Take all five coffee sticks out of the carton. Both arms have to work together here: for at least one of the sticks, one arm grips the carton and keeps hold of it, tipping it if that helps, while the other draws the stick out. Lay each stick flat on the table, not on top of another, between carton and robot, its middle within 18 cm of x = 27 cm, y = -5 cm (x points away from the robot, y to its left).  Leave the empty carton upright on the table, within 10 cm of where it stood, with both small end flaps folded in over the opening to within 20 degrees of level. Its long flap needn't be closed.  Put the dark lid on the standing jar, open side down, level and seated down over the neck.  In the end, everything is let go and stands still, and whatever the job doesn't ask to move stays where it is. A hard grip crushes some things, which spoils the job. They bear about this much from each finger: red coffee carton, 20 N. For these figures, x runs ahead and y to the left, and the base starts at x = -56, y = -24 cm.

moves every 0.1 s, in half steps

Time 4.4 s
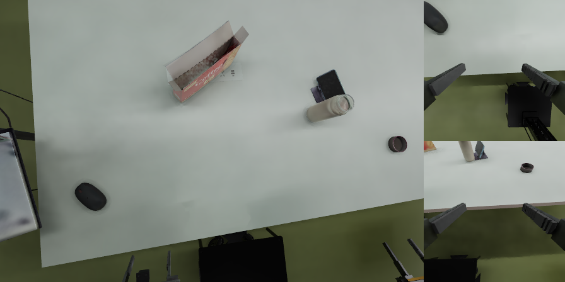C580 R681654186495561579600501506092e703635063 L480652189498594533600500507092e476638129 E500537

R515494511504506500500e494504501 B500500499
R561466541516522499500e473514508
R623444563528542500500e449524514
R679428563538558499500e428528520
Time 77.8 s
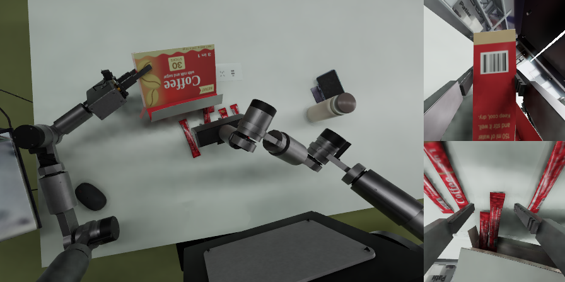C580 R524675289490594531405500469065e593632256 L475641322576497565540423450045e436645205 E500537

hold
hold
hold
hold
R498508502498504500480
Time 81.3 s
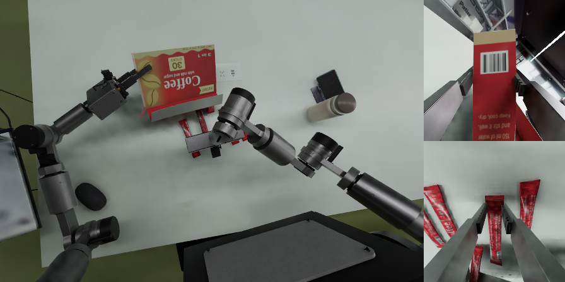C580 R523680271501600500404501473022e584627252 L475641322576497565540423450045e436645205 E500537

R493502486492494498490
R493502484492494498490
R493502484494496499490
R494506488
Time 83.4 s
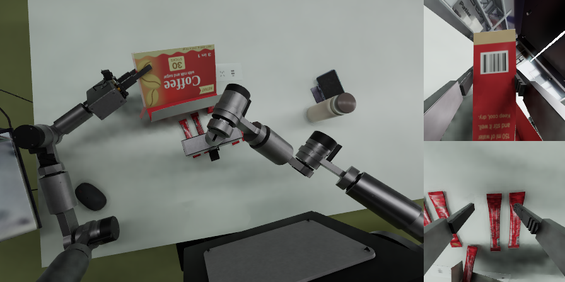C580 R521676267503600495405501468065e581624253 L475641322576497565540423450045e436645205 E500537

hold
R500502516508502502500e508506502
R506504557523502507500e525518508
R512504593540502513500e548532515
R518500602548500515500e560540516
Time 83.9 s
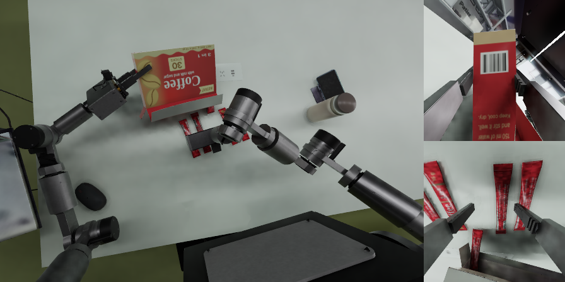C580 R522676280495599515405500469065e586628255 L475641322576497565540423450045e436645205 E500537

R516492584542498514500e557534513
R513494550527498508500e539524507
R506498518509500504500e516510502
R501500504
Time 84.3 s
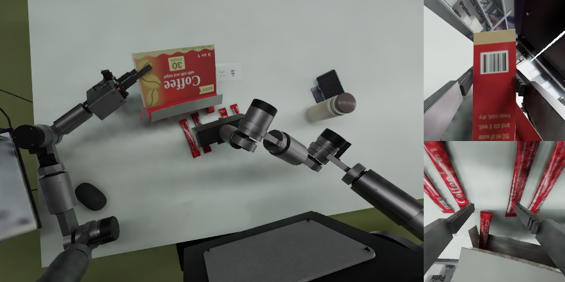C580 R524675289490594531405500468065e593632256 L475641322576497565540423450045e436645205 E500537

hold
hold
hold
R502508509506506501476
R504514517510512502476
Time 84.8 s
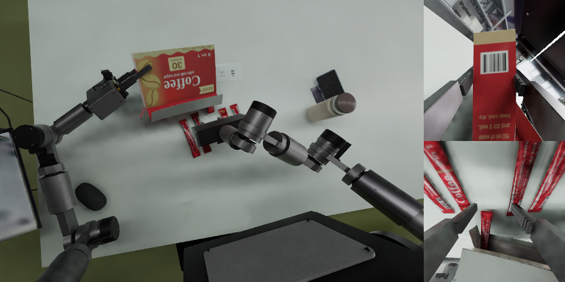C580 R524676290490593534404500472051e594633255 L475641322576497565540423450045e436645205 E500537

R506516520510514502486
R506516520510514502500
R506516518510512502500
R504516519508510502500
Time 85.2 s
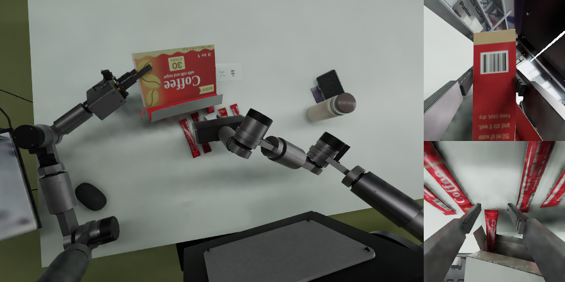C580 R525679294492590542402500481043e595634254 L475641322576497565540423450045e436645205 E500537

R501512523504506501500
R499506524502504500500
R499504524
R496502526
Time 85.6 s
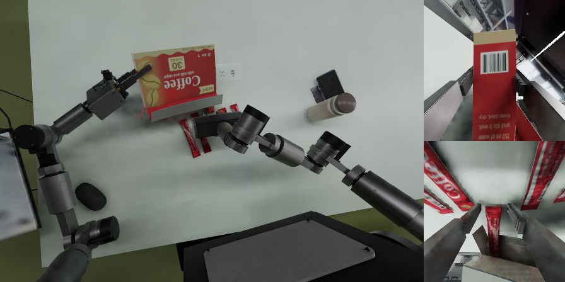C580 R525681299493590544401500484043e595634255 L475641322576497565540423450045e436645205 E500537

R494500525
R494502525
R498502516
hold
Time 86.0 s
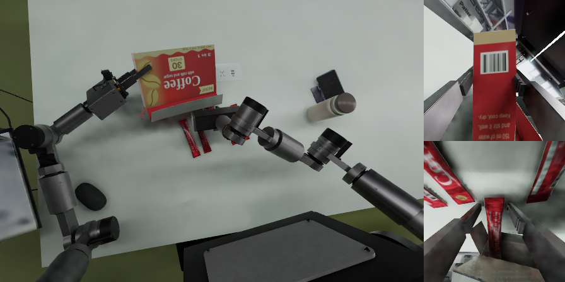C580 R525681303493590544401501484043e595633256 L475641322576497565540423450045e436645205 E500537

R500500500500500498460
R500500500500500500460
R500500500500500500468
R500500500500500500476
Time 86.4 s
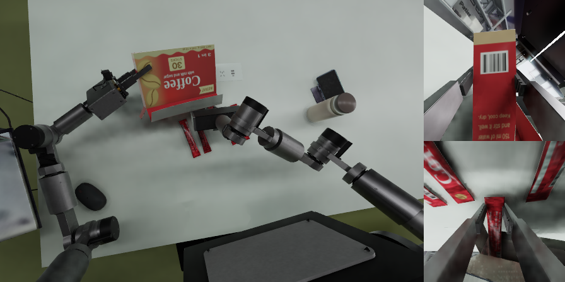C580 R525681304493590544401500484023e595632257 L475641322576497565540423450045e436645205 E500537

R500498500500500500477
R500500500500500500477
hold
R503500488496500499490
R504500474490500498490
R505498470488500497490
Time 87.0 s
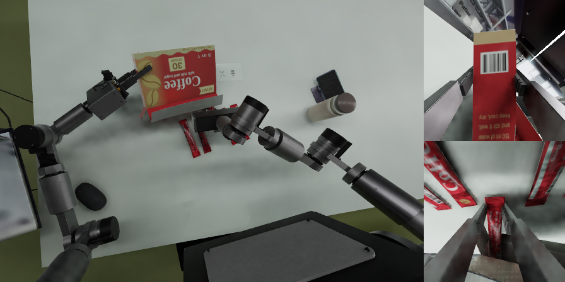C580 R526681301495592540401501484022e594632256 L475641322576497565540423450045e436645205 E500537

R504498472490500498490
R501500486
R502500484494500501490
R504498474490500500490
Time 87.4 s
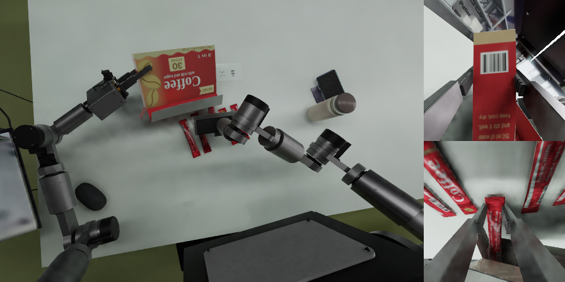C580 R526681296495594535401501484022e593632256 L475641322576497565540423450045e436645205 E500537

R504498472488500497490
R504498472488500497490
R505500470488500499490
R504498472490500500490
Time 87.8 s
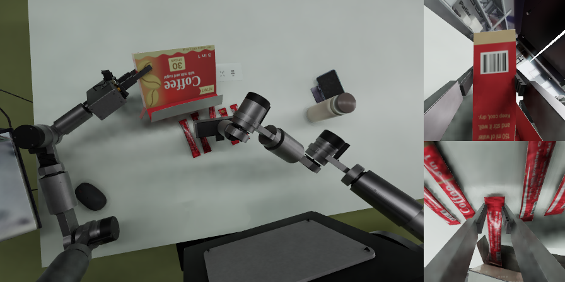C580 R527681290497596526401501484022e592632255 L475641322576497565540423450045e436645205 E500537

R502498482
R502500484494500499490
R503500476490500498490
R504498472488500497490
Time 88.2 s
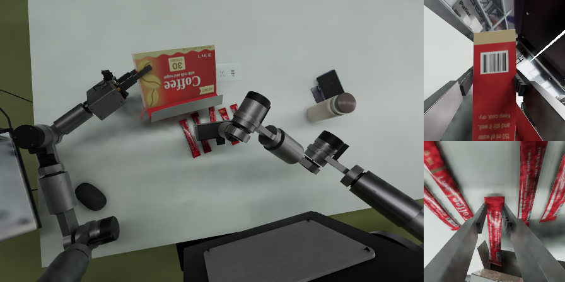C580 R528680286498598520401501484022e591632254 L475641322576497565540423450045e436645205 E500537

R505498470488500497490
R502500482494500499490
R502500484494498501490
R505498477490498500490
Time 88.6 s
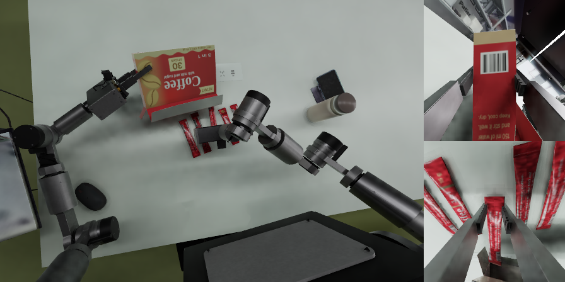C580 R529680281499599514401501483022e591631254 L475641322576497565540423450045e436645205 E500537

R510500474488496497490
R510500474486492497490
R512500476486490497490
R512500476486488497490
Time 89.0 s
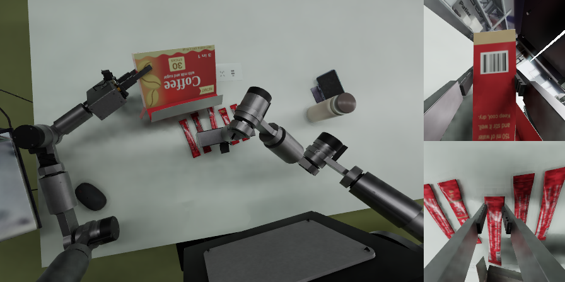C580 R531680275500600504403501477022e590631254 L475641322576497565540423450045e436645205 E500537

R507500485490492498490
R509500488492492498490
R511500486490490498490
R509502486490492498490
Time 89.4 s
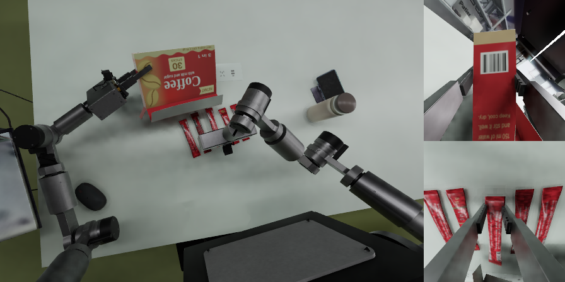C580 R533680272501600497405500470022e591631254 L475641322576497565540423450045e436645205 E500537

R507506489494496499490
R506510493
R503508495
R500504498500498500514
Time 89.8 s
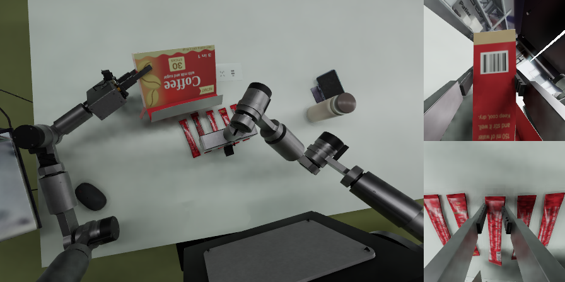C580 R534681270502600495405500469024e591632254 L475641322576497565540423450045e436645205 E500537

R500502500500498500514
R500500500500500500510
hold
hold
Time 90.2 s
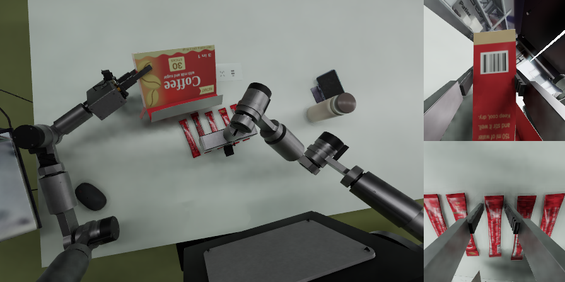C580 R534681270502600495405500469035e591632254 L475641322576497565540423450045e436645205 E500537

hold
R500488500
R500476500
R500478500500500500531
R500484500500500500531
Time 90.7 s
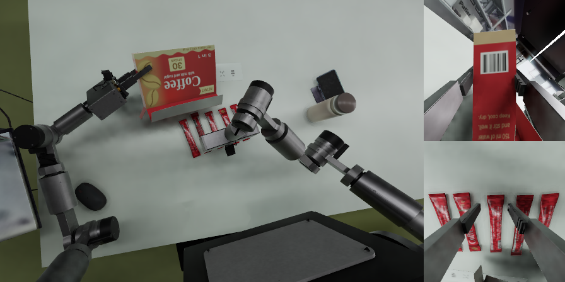C580 R534678271503600495405501468051e591631255 L475641322576497565540423450045e436645205 E500537

R500486500500500500521
R500486500500500500507
R500490500
hold
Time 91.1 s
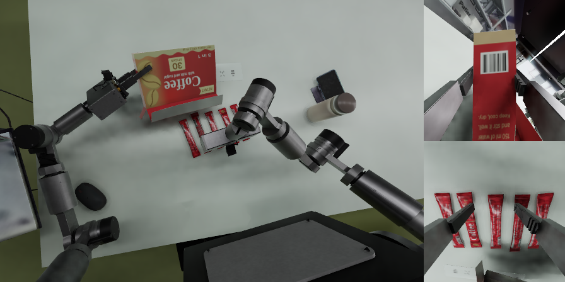C580 R534676271503600495405501468065e590630256 L475641322576497565540423450045e436645205 E500537

hold
hold
R500500500500500500460 L498506510489498495500
R500500500500500500460 L498512520476496488500
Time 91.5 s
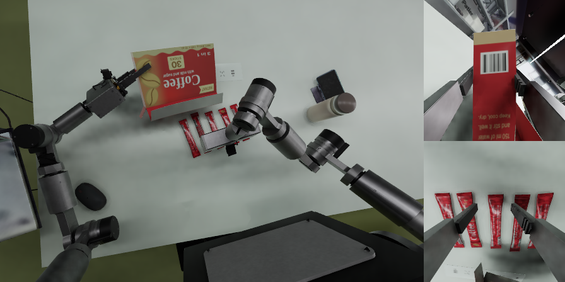C580 R534676271503600495405501468048e590630256 L475641324575499566538419455045e436645205 E500537

R500500500500500500460 L500516518472494488500
R500500500500500500460 L501516513472494488500
R500500500500500500471 L506516501471494485500
R500500500500500500484 L510518492469494485500
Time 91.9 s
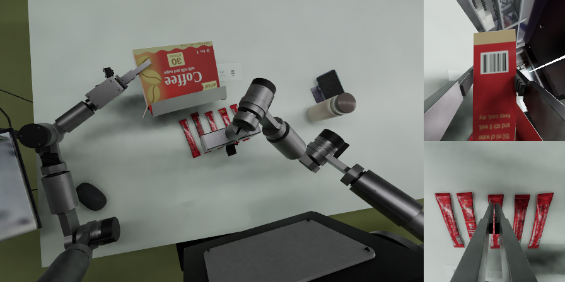C580 R534676271503600495405501468001e590630256 L475645326573506569530407477045e436645205 E500537

L512520484469494485500
L510520482470494487500
L513516480472496488500
L513514478474496488500
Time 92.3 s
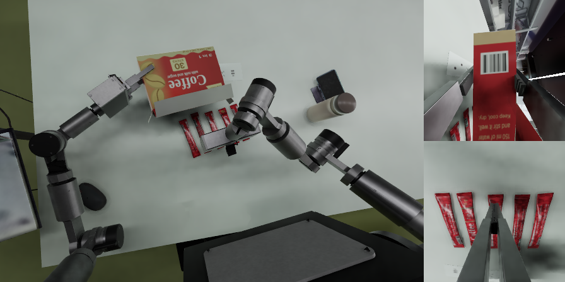C580 R534676270503600495405501468000e590630256 L477648322571514569520402500045e438647200 E500537

L511516478476496488500
L511518480474494488500
L512518482470494487500
L512518484470494487500
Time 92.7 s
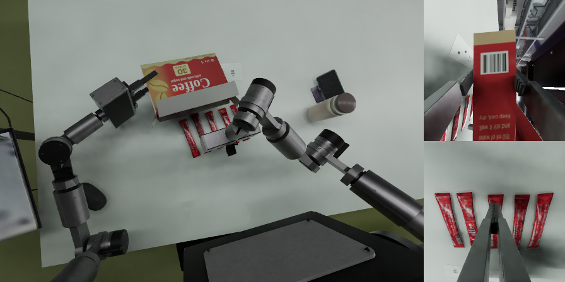C580 R534676270503600495405501468000e590630256 L480652318570521569509403521045e441648197 E500537

R504498511502502502500 L511518488469494485500
R507494522505504507500 L510518490467494484500
R511492525506504508500 L510518492469494485500
R511492525506504508500 L510518492469494485500
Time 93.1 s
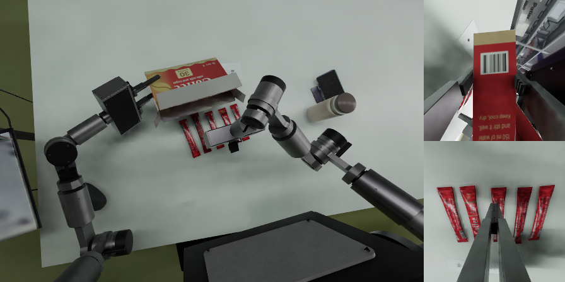C580 R535674274498600498405497470000e593631257 L482656316569529566496411544045e444648198 E500537

R511494525506504510500 L510518492469494485500
R508494526504504509500 L508516492469494485500
R509492525505504507500 L508516492467494484500
R511492525506504508500 L510518492467494484500
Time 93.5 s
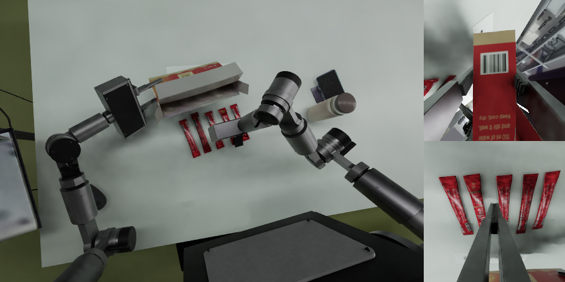C580 R537672280491600503404492473000e598633258 L484659314571536561483425564045e446648200 E500537

R511494525506504510500 L510518492469494485500
R511494525504504509500 L508516492469496485500
R511492525505504507500 L508516492469496485500
R509492525506504508500 L510516492469494485500e518494518
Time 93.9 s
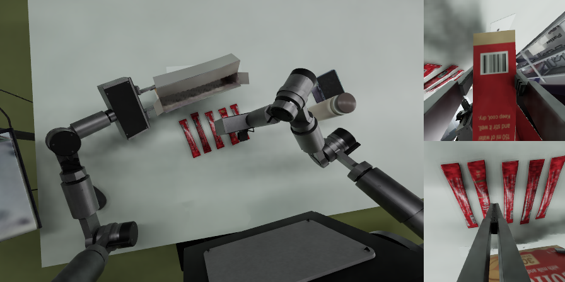C580 R539671285485599507404487476000e602635259 L486663312573542554473446579045e448647204 E500537

R509492525506504510500 L510516492467494484500e520492521
R511492525506504510500 L510516492467494484500
R510492527506504508500 L510516492469494485500
R510494527505504507500 L510516492469494485500
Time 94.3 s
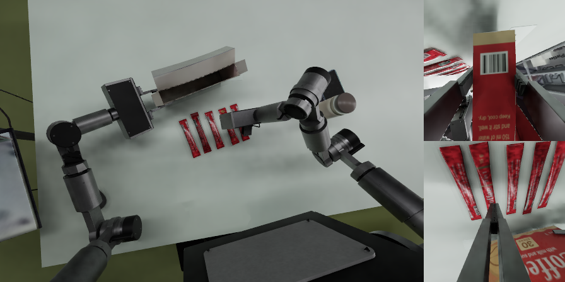C580 R541669290479597512404482478000e607636259 L488667310576545547463471588045e450645208 E500537

R511494525505504507500 L510516492469494485500
R511492525506504508500 L510516492469494485500
R509492525506502510500 L510516490478496489500
R509492525506502510500 L510516490485498493500
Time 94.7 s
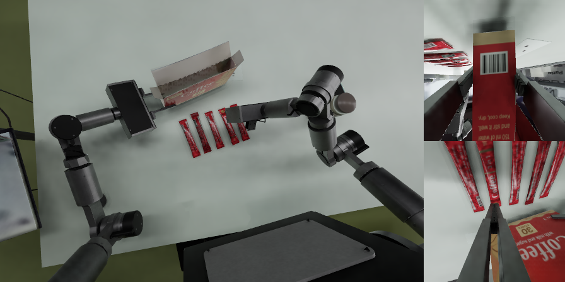C580 R543667296473595516405476479000e611638259 L490671308579546541458492590045e451644210 E500537

R511492525505504507500 L510516492493498496500
R511492525505504507500 L508516494
R511494525506504508500 L503510495
R511494525506504510500 L500504498
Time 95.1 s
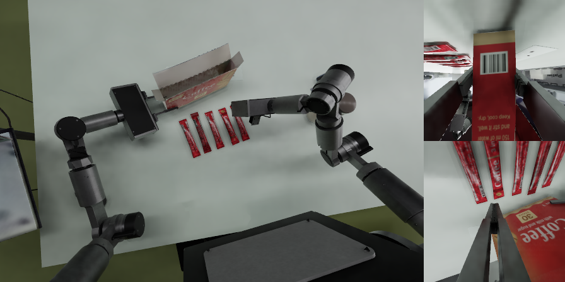C580 R545666301468592521406471481000e615639259 L492673307579546540457496590045e452645209 E500537

R509492525506504510500 L500500500500500500525
R509492525506504508500 L500500500500500500525
R511492525505504507500 L500500500500500500517
R511492525505504507500
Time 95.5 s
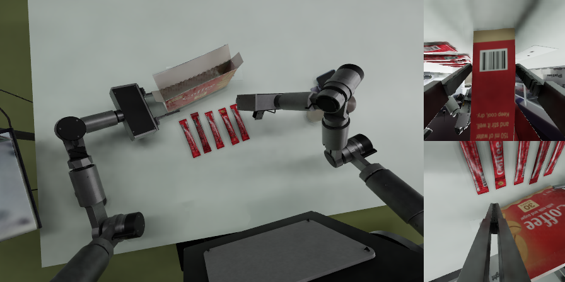C580 R547664306463589526407466483000e619640258 L492673307579546540457496590070e452645209 E500537

R511492525506504508500 L495492497
R511492525506504510500 L489482493
R511494525506504510500 L486478491
R511494525506504508500 L486478491
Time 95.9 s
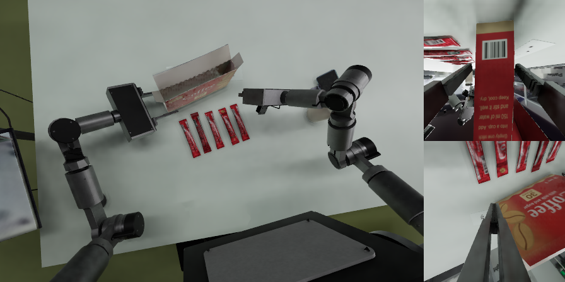C580 R549662312458585531409461484000e624641257 L490669305579546540457495590070e452645209 E500537

R511492525505504507500 L485478493
R511492525505504507500 L485478493
R511492525506504508500 L486480491
R509492525506504510500 L488478491
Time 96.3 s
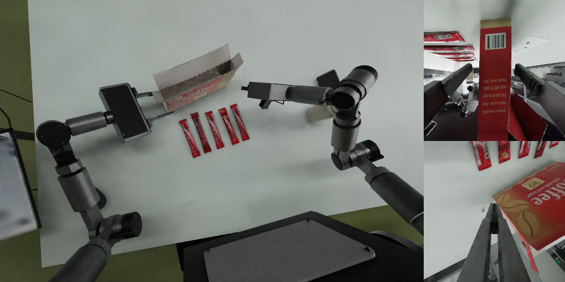C580 R551660317454581536411456485000e627642256 L487665303579546540457495590070e450645209 E500537

R511492525506504510500 L487478493
R511492525505502507500 L485478493
R509492525505502507500 L485478493
R509492525506504508500 L485478493
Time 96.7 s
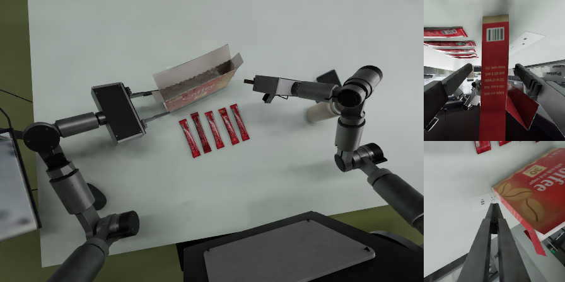C580 R552658322449576540414451485000e630643255 L484660302580546540457495590070e449645209 E500537

R507492522505504507500 L486478491
R505490522503502505500 L486478491
R503486521503502505500e513494513 L485478493
R502484519e513492515 L487478493500500502500
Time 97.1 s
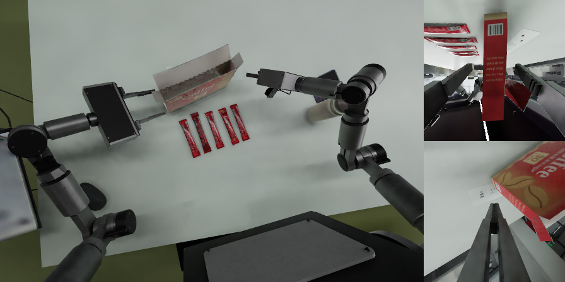C580 R554655327447573543416448485000e632643255 L481655300579546540457495590070e447644210 E500537

R499480520502502502500 L487478493497500505494
R494480517 L487476493494500509494
R493480515 L489476495493498511488e499488524
R493478515 L489476495492498510488e501488525
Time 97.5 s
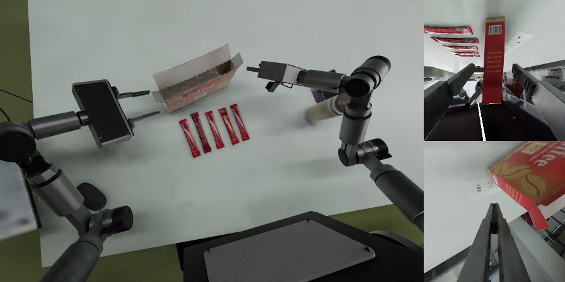C580 R552652330447573544416448485000e631641259 L478650298576553538457497590059e445642214 E500537

R493476515 L489474495492498510488
R493476513 L489476495493498511488
R492476508 L489476495493498511488
R492474506 L489474495491498512488
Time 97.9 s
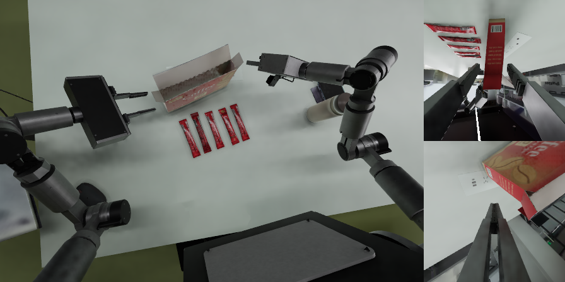C580 R551646332447573544416448485000e629638264 L476645297571561535456500590042e444639219 E500537

R495474505 L489476495491498512488
R495472505 L489476495493498513488
R495484503 L494486499496500507488
R498496502 L498494500500500502488
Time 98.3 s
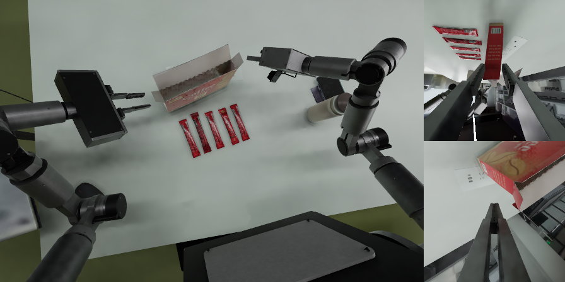C580 R550642333447572544416447485000e627636267 L475641297566567534455500589026e442636224 E500537

L500498500500500500488
L500500500500500500488
L500500500500500500489
L500500500500500500491
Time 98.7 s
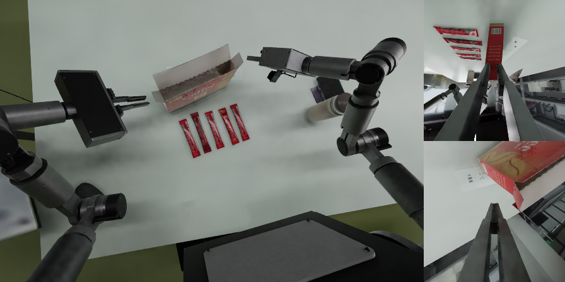C580 R550642333447572544416447485000e627636267 L475641297566567533455500589009e442636224 E500537

L500500500500500500493
L500500500500500500495
hold
hold
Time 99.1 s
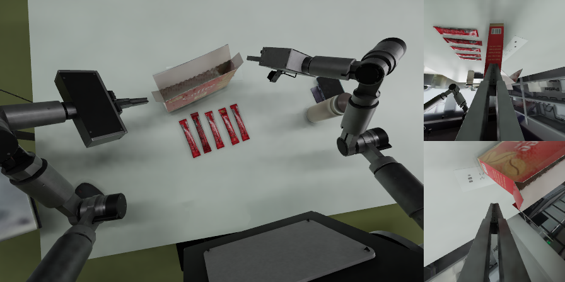C580 R550642333447572544416447485000e626636267 L475641297566567533455500589000e442636224 E500537

hold
R491498496
R482494490
R480494489 L509496504
R478494489 L519494508
